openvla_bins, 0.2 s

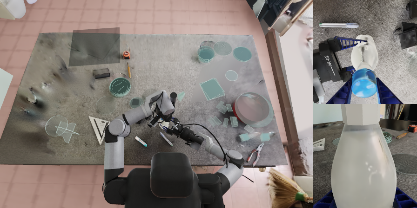R 55 129 1252, -83 -46 31, 55 -77 32, 66. L 45 90 1111, -1 39 92, -71 -65 27, 35. Camera 1325, 0 -38 -93

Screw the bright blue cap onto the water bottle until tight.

128 131 134 129 128 126 63 134 127 134 129 129 129 0
